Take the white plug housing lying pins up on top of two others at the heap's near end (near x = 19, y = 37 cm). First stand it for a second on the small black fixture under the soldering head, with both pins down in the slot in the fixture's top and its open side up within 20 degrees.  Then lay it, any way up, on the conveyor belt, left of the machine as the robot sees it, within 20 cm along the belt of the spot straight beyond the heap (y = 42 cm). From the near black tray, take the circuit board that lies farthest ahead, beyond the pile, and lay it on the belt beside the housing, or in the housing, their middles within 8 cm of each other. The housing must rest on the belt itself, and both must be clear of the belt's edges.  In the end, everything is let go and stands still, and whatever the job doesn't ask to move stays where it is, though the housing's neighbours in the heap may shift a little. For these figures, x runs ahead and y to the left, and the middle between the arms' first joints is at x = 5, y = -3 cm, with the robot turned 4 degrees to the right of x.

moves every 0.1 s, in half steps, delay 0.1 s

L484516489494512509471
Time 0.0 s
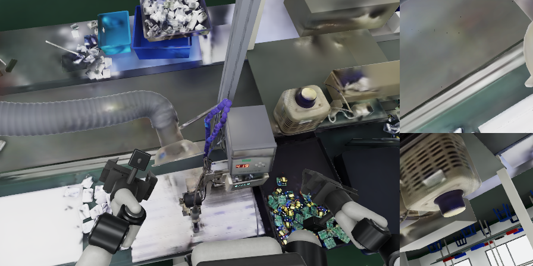C563 R582674307496564577411463526089e599685200 L453671314494563578588540475089e437641197

L467530478490524521471
L457538468488526522483
L459532468490526523500
L459534468490526523500
L460536471488526520500
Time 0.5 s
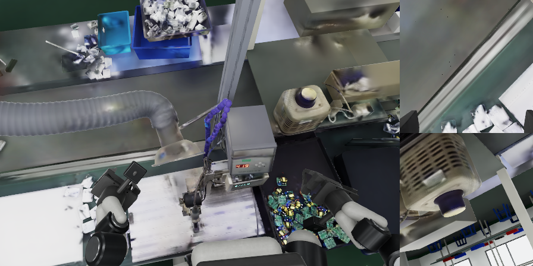C563 R582674307496564577411463526089e599685200 L444679309497569572572552454059e442656190

L461542467486526520500e558520459
L459548465484526522500e553498464
L452546463484524522500
L451548465484524522500
L451544465486524524500
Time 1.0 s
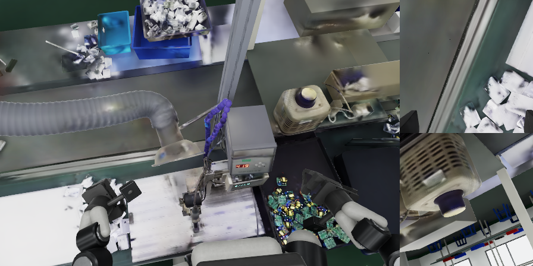C563 R582674307496564577411463526089e599685200 L435689302500576565545558432059e453662182

L453542466484524524500
L451540465484524524500e505468497
L451542465485526526500e498462502
L455544466485526526500
L459542468486526524500
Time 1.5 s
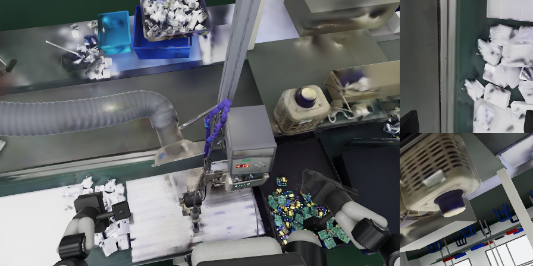C563 R582674307496564577411463526089e599685200 L424700294498583556515555418059e455658181

L464538471486528524500
L467538470485528526500e488468508
L473538471487528526500e492468509
L479542468485528526500
L483542469485526526500
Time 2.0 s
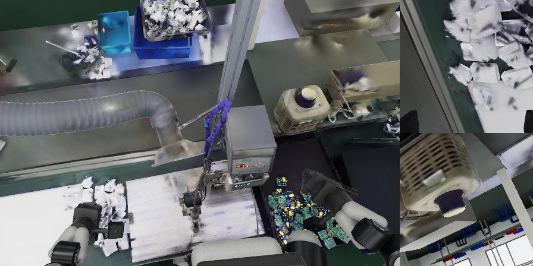C563 R582674307496564577411463526089e599685200 L417710286492588547483545413059e453653182

L489542468486528524500
L496542467486528524500e502486500
L495540469487526526500e506484499
L508544467486528524500
L516544466486528522500
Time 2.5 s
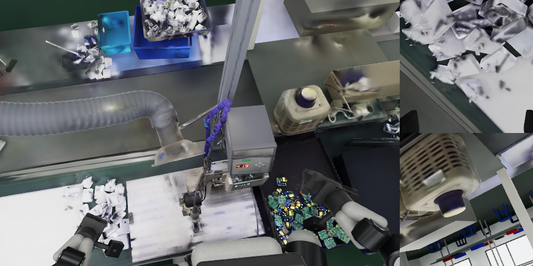C563 R582674307496564577411463526089e599685200 L415721279482590540453527416059e454651182

L514540466488526524500
L518540469488528524500
L518540469488528524500e519492493
L516540468488528524500e517484495
L516542466486526524500
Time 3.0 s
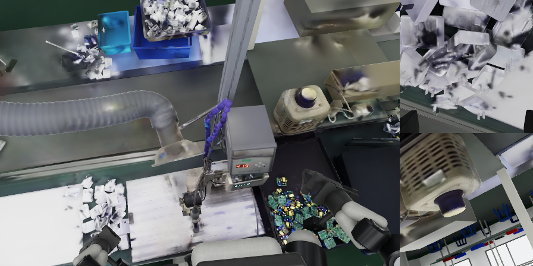C563 R582674307496564577411463526089e599685200 L419732270472590534429505430059e458652180

L516540466488526524500
L509520483494516513500
L509518485494512511500
L507520485493516515500
L519532473487522514500e416360607
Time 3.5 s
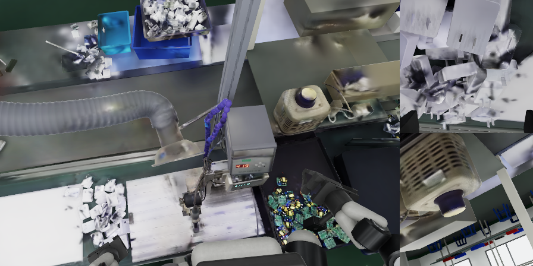C563 R582674307496564577411463526089e599685200 L421740265463587533420488441059e459645182

L518524479489514506500e446426576
L511518484491510507500
L501510496496512511500
L501510496496510510500e467478547
L506514489495508507500
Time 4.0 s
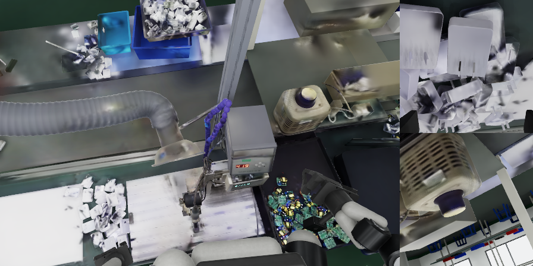C563 R582674307496564577411463526089e599685200 L424744261460586533415479452059e447627198

L506512489495508507500
L501508496496510510500
L502512490495508507500e472490544
L501508496497506506500e480494531
hold
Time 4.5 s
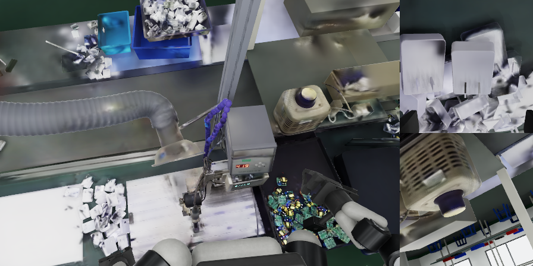C563 R582674307496564577411463526089e599685200 L426748258458585532413473458059e441624206

L493496505
L493496505
L495498503
L495498503
L495498503
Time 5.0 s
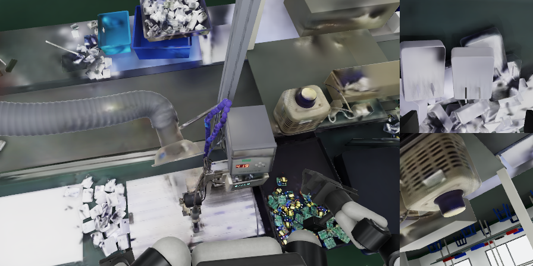C563 R582674307496564577411463526089e599685200 L426748257458585531413472459059e440624208

hold
hold
hold
hold
L496508501500500500491
